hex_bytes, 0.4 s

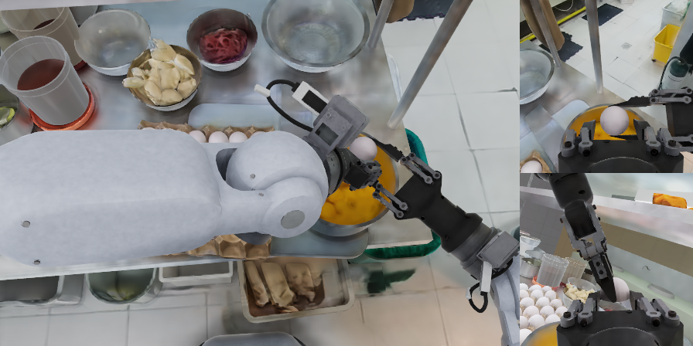R 164 595 292, -70 0 72, 66 -38 65, 42. L 156 588 289, 49 73 47, 69 0 -72, 56. Camera 865, 0 92 39, 100 0 0

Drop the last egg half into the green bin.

805801800800800800FFE7BC7B95EC8097FF8085E5
